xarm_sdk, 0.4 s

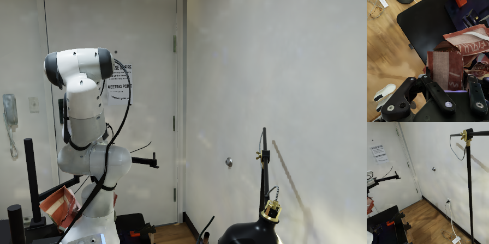R 33 276 138, 4 -27 -96, -55 -81 20, 54. Camera -24 -1216 850, 26 93 -26, 96 -27 0
arm.set_servo_cartesian([32.7, 275.8, 138.2, 168.2, -10.2, -31.7])
arm.set_gripper_position(523)

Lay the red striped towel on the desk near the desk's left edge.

arm.set_servo_cartesian([35.5, 280.9, 117.5, 165.3, -7.4, -31.0])
arm.set_gripper_position(132)
